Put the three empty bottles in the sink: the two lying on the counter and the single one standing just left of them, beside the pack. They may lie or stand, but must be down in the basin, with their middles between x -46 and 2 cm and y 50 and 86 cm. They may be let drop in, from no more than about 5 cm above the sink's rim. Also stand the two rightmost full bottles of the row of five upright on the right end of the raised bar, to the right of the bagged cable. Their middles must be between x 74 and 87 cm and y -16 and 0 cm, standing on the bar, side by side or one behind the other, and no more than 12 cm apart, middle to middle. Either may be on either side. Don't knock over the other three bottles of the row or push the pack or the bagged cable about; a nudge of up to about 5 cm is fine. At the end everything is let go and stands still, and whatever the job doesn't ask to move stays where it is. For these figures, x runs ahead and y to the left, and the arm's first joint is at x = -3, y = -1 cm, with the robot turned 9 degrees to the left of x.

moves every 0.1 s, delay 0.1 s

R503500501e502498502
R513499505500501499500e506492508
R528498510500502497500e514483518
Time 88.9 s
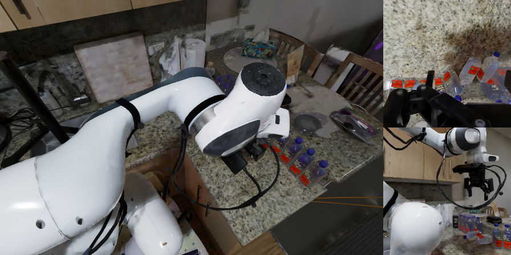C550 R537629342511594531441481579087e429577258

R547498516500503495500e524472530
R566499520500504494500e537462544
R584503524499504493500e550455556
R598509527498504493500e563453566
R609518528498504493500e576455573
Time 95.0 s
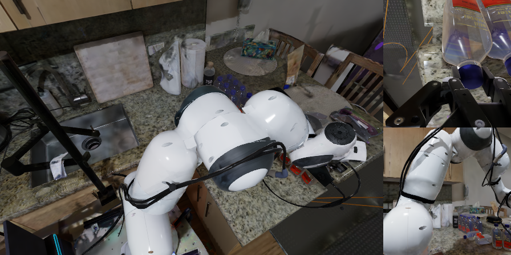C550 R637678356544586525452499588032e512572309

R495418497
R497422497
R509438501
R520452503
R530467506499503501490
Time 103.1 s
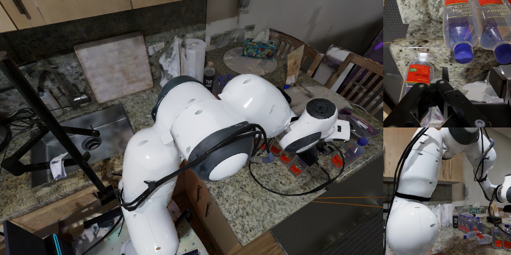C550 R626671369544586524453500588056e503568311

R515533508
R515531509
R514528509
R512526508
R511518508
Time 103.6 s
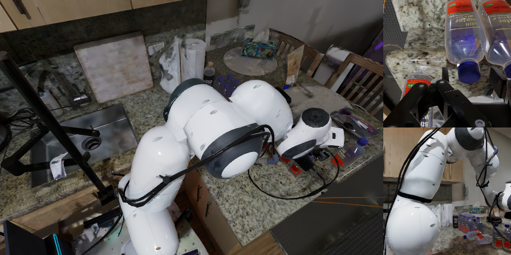C550 R627681369545587522453501588056e508571314

R510512508
R509506508
R509503508
R509503508501499500460
R508503508501499501460
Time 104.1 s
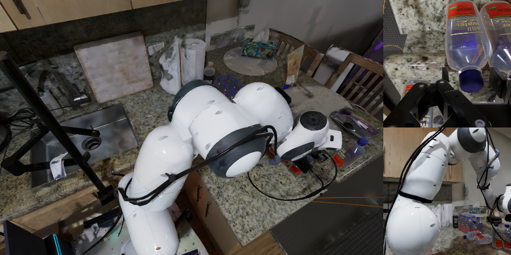C550 R628684369545587522453501588054e510572315

R507504506501499501460
R505504504501499501460
R504503500500499501469
R501503499500499501470
R500503499500500501470
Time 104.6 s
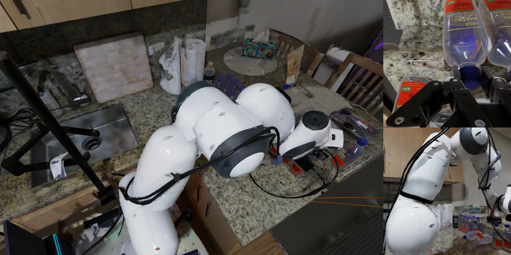C550 R630684371545586524453500588030e512574315

R498503498
R498503499
R498503499
R498503499
R497489498
R497475498
R496456497
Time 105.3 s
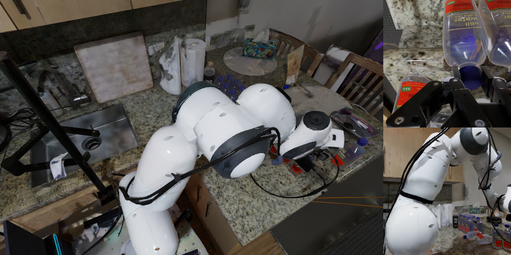C550 R630684371544586524453500588030e512573315

R495438497
R495421496
R496429495500500497490
R495427494500500496490
R495428495500501497490
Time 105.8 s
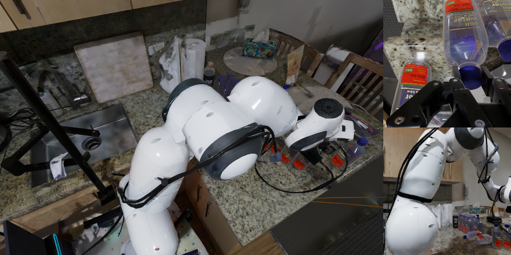C550 R630671372541588524452498588030e507570312

R497424496500501497490
R508431500500501496490
R518439504500502496490
R527454508500502496490
R533465510499502497490
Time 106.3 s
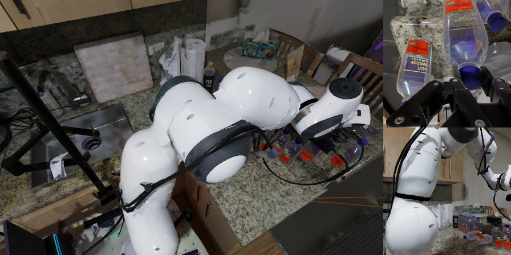C550 R631654372541588525451498587030e502567310

R538473512499503496490
R542477514499503496490
R544479515500503496490
R544479516500503496490
R543480515500503496490
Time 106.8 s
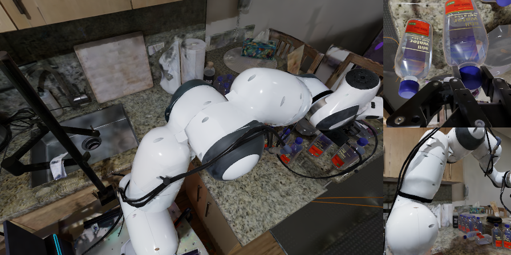C550 R641652377540588525450498587030e509572313

R542482515500503496490
R533481510500503496490
R526486507500503496490
R519489504500503496490
R514487502500503496490
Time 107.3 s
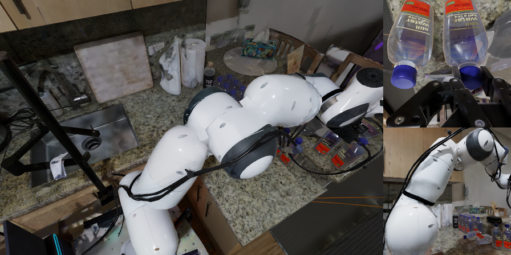C550 R651654381540588525450498587030e518579317

R511487501500503496490
R508489499500503496490
R506492499500503496490
R506492498500503496490
R506495498500503496490
R505498498500503496490
R505501498500503496490
R505503498500503497490
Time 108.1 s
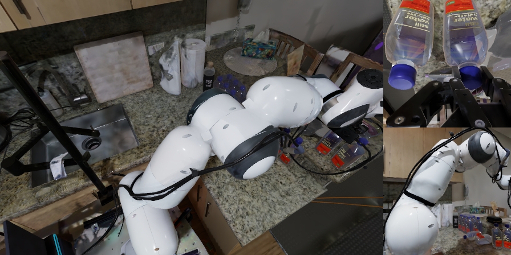C550 R653655382541588525450498587030e519581318

R504503498500503497490
R504503498500503497490
R504503498500503497490
R504503498500503497490
R504503498500503497490
R503503498500503497490
R503503497500503497490
R503503497500503497490
R503503497500503497526
R503503497500503497526
R503503497500503497526
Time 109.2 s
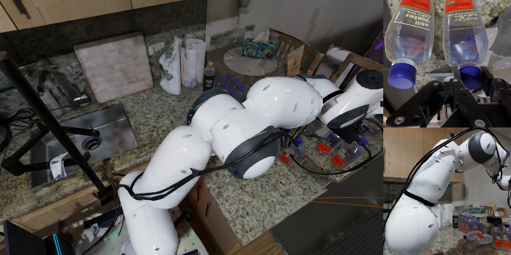C550 R653656382541587525450499587034e520581318

R503500497500503497517
R501495497500503497508
R500491497
R498492498
R496493499
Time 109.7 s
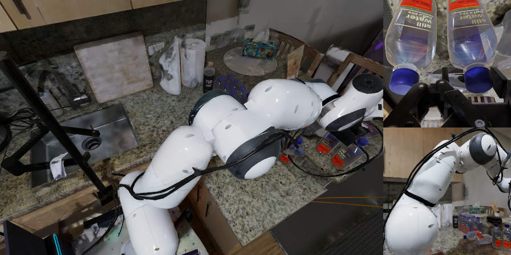C550 R655657381544586525452499588056e520582318

R495495499
R495497499
R496500499
R498501499
R490494494499500501532
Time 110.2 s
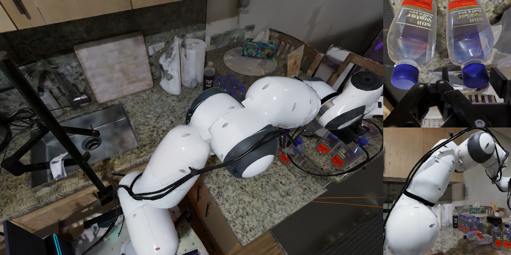C550 R654656381545586524453500588056e518580318

R481485489499500501532
R468473482500500501528
R456463477500500501518
R454464476500499501508
R455468477
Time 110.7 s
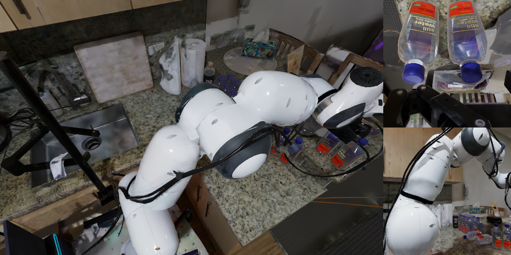C550 R647649377545586524453500588087e512574315

R467482484
R478493490
R488501496
R495504499
R499503501
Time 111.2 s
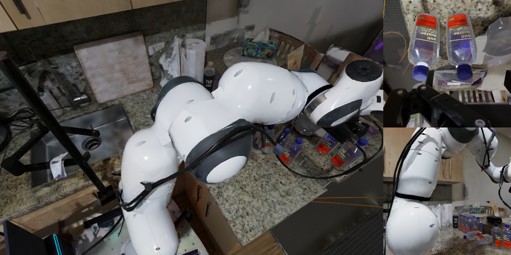C550 R637642372545586524453500588087e502567309

R500501502
R501499502
R501499502
R502499502
R502498501
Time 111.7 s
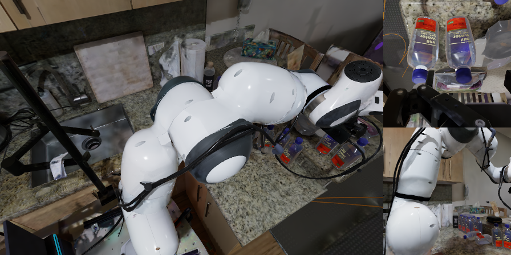C550 R637643372544587524453500588087e502567309

R503498501
R503499501
R503500501
R502501501
R502502501
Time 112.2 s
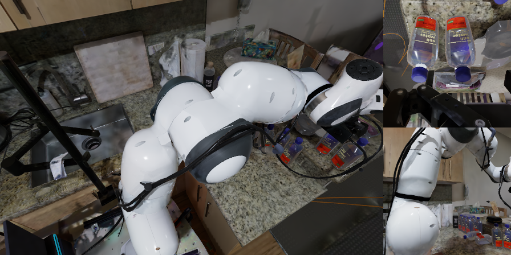C550 R637642372544587524452500588087e502567309

R502502501
R502502501
R502501501
hold
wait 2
R484512514502501504500e497499502
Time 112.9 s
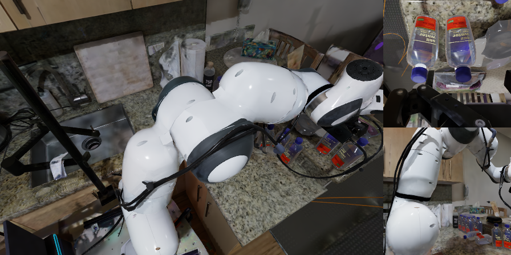C550 R637642372544587524452500588087e503567310

R442545549506501514500e491499510
R379586587510503527500e483498518
R390576577509504524500e483497516
R422550547505504515500e486497509
R394560543504507521500e481495508
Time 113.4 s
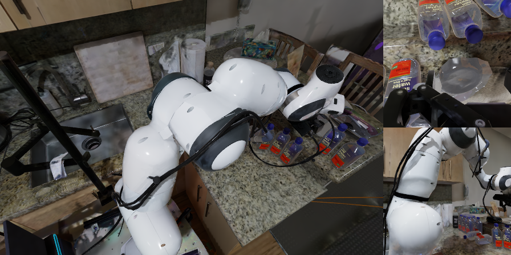C550 R612662394525592530453485587087e500568315

R349579543503510530500e474494510
R365569535502509526500e476493508
R407543518500506516500e480493502
R410537505499508515500e480493500
R420531497499509514500e481493497
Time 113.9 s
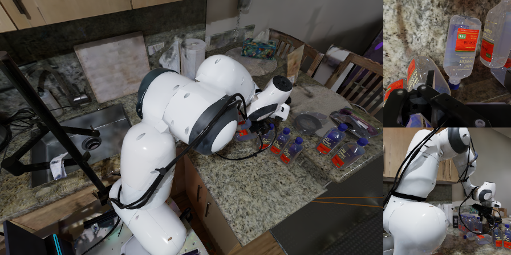C550 R572685411500595530463472589087e496568321

R435524495499508511500e483493495
R458511493499506506500
R481499492500506502500
R492494491501505500500
R494494492501505500500
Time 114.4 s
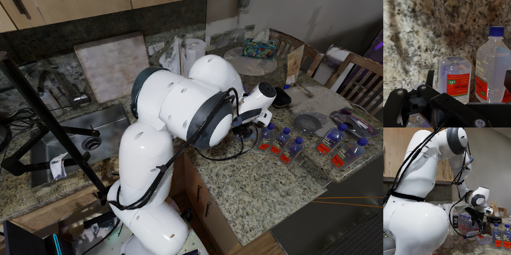C550 R555693412490595529470470590087e493567323

R494495492501504500500
R495497493501504499500
R496498495
R497499497
R497500500
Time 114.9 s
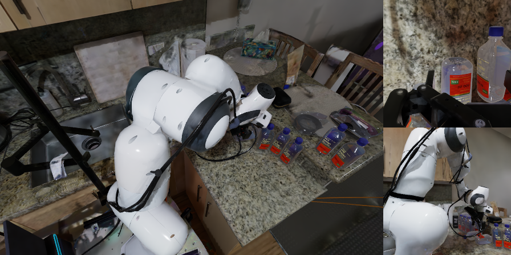C550 R554692410492595530474469591087e491566320

R499501502
R500501503
R501501503
R501501502
R502501502
R502501502
R502501502
R502501502
R502501502
R502501502
R502501502
R502501502
R501502501
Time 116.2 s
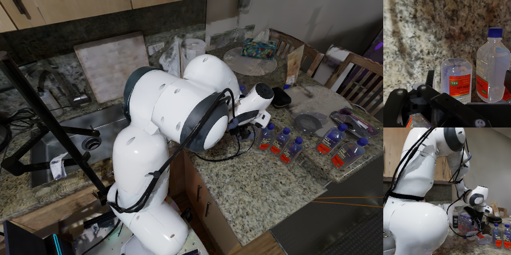C550 R553691410492595530474469591087e491565320

R501502501
hold
hold
hold
hold
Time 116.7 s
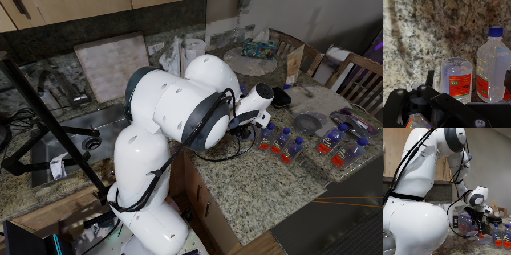C550 R554692410492595530474469591087e492566321

hold
R505507504500499500500
R510515509
R516522514500498500500
R520528518
R522530520500497500500
R523531521500497500500
R522531519501497500500
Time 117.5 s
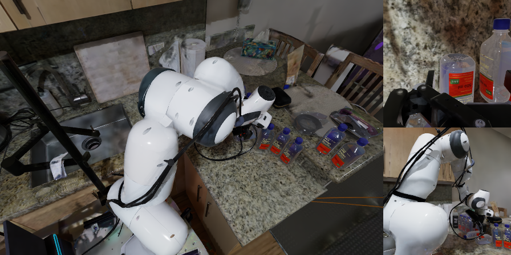C550 R558699415492595529473470592087e497571327

R520530518501497500500
R515529513501497500500
R511528510
R507527507
R504526505
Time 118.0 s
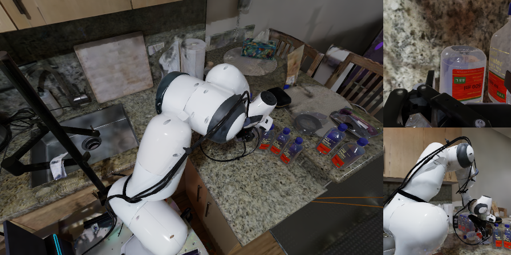C550 R563711419491596528472470591087e504578334

R503524503
R503523503
R503516502
R503509502
R503502502
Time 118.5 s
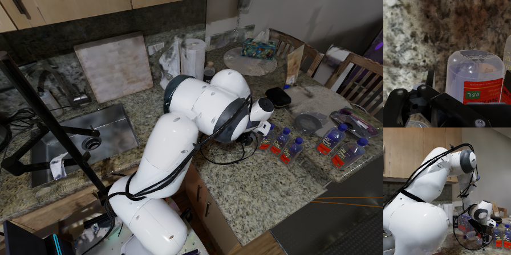C550 R564719419491596528472471591087e507583338

R502499502
R502498502502498499460
R501498501501499500460
R500499499501499500460
R500500499500500500460
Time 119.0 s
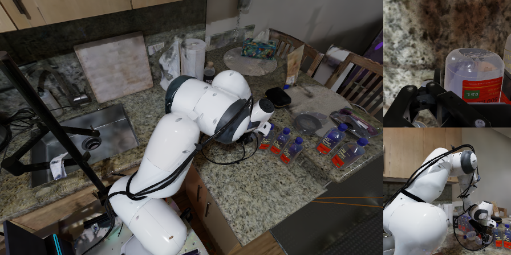C550 R565720420491595529471469591069e508584338

R499500499500500500460
R498501499500500500460
R498501499500500500460
R499501498
R499501498
R499501498
R499501498
R497486498
R495472498
R484454497
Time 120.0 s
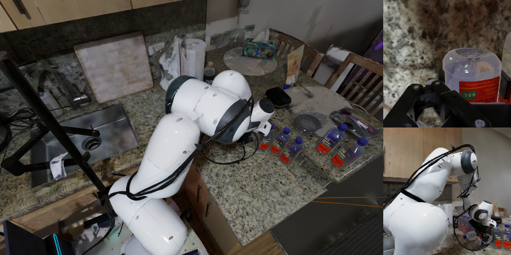C550 R565719421491595530471469590064e507583337

R473438495
R458430492
R449429489
R444432485497501501490
R443436482496501501490
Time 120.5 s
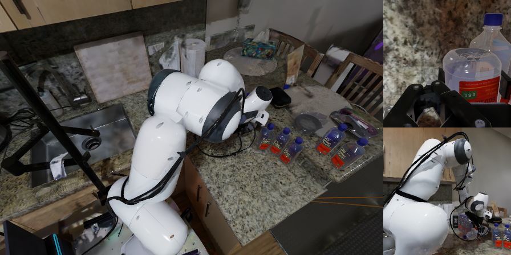C550 R556700423491594533470466589064e498573330

R451445481496501501490
R458453481496501501490
R473469483496502501490
R485482485496502501490
R492491488496502500490
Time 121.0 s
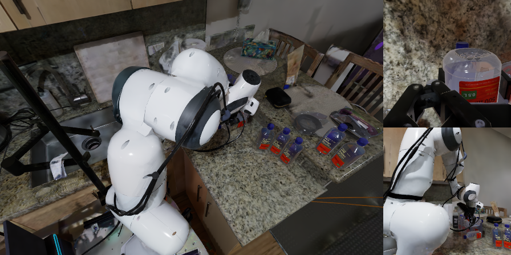C550 R541684421491594532469466589064e486564319

R496496490496501500490
R497496492497501501490
R498495493497501501490
R498494494
R498495496
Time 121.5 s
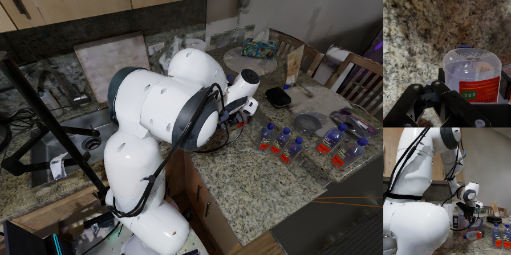C550 R540683419491595530470468590064e485563318

R498496498
hold
hold
hold
hold
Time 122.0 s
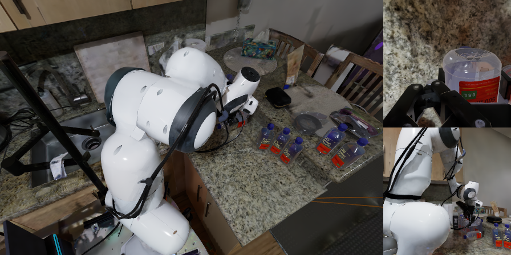C550 R539682418490595529471469590064e484563317

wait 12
R491503509500497499490e500502505
R462510528498488499490e500505516
R416520553496474499490e497511532
R362531575494459499490e492520551
R386527562495467500490e494518545
R352535562495459500490e487526555
R404526539496472500490e492520540
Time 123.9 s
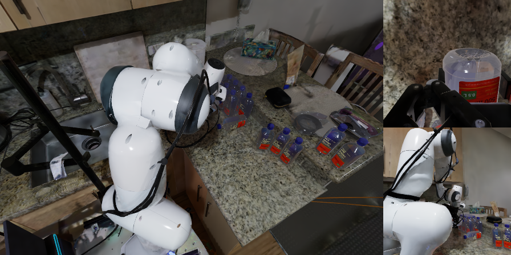C550 R503688436483597519440474576064e481566327

R356533536495461501490e481528550
R396524524496471501490e486522538
R340531516495460502490e471532547
R384523510496470502490e478525535
R336529493496460502490e463534541
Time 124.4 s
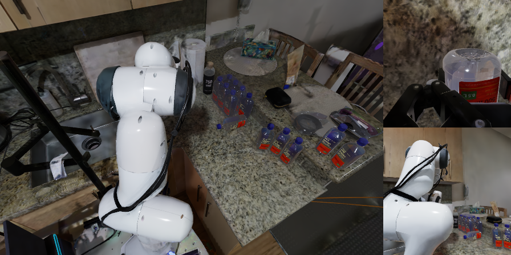C550 R453699445478597505413478544064e473574341

R384522493497471502490e474527531
R346527473496463503490e460535533
R393519480497474503490e471528525
R366522461497468504490e460534525
R359522445497465504490e454537522
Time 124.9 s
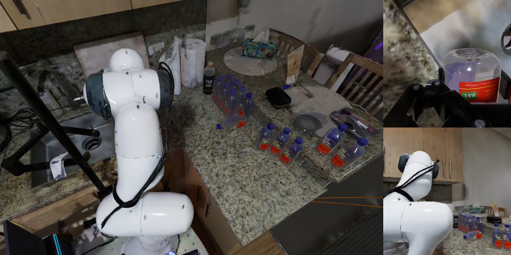C550 R400707436477597492403477505064e459583351

R393516457497473503490e465531517
R404514456497477504490e466530514
R436510471497484503490e477524511
R463505486498490502490e487517509
R482502498499494502490
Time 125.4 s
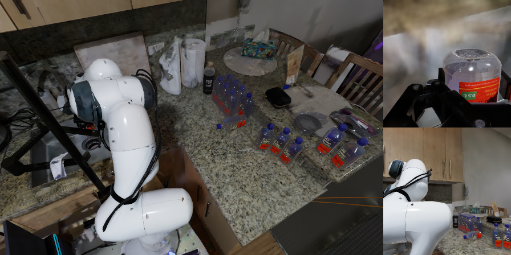C550 R361713418478596482407474475064e447591355

R493500504499497501490
R497498505
R498498504
R497498504
R497499503
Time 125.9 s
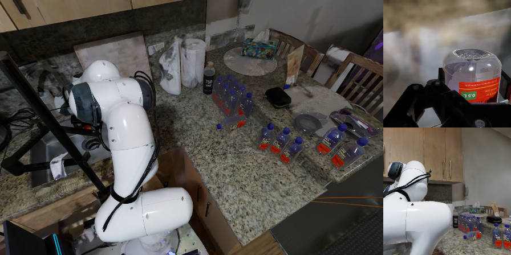C550 R359714418479596481408474472064e445593356

R498499501
hold
hold
R499500499500500501524
R500500499500500501524
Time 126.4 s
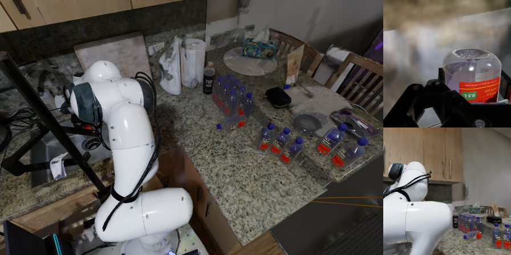C550 R358714418478595480408473471064e445594356

R500500500500500500524
R500500500500500500516
R500500499500500500507
hold
hold
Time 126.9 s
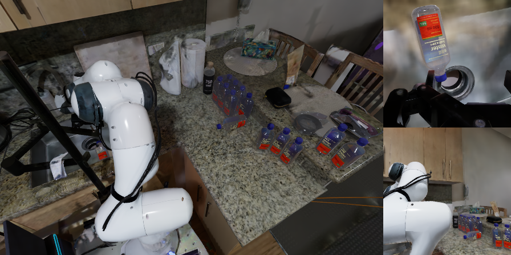C550 R358714418478595480408472471087e446594356

hold
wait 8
R511501509501503499500e504498500
R542502532503512496500e514495501
R591504565506524491500e528491502
R584503559506522492500e526491501
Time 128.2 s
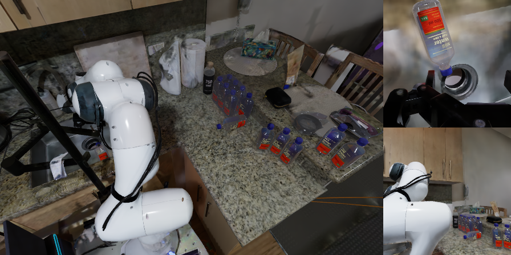C550 R363714422478596481407474475087e447594357

R626499576509532488500e538485499
R591496550507525491500e526485496
R639492561510536487500e537480491
R602491540508527490500e526482490
R660486547510539486500e540477486
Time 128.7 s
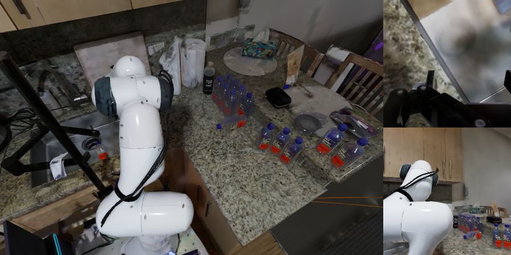C550 R406716447486599495401487507087e460592358

R618487530508530490500e529481487
R673482528510541487500e541477481
R624484514508531491500e528481484
R672478505510541488500e538477477
R620481497508530491500e525482481
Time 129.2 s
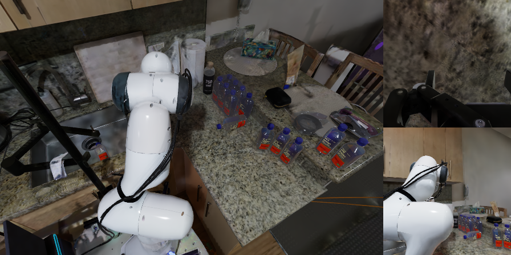C550 R462713460502600506412498548087e475587355

R659475483510539488500e533479474
R609480483508528492500e521483479
R638475468509535490500e526480473
R646472455510538490500e527480470
R610476462508529492500e519483475
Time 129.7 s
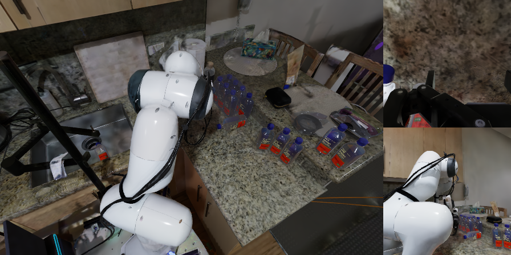C550 R517707454518598510439503579087e486583349

R597477458507526493500e517484475
R561482468506519495500e509487481
R533487480505513497500e502490486
R512491490504507498500
R500493496503504499500
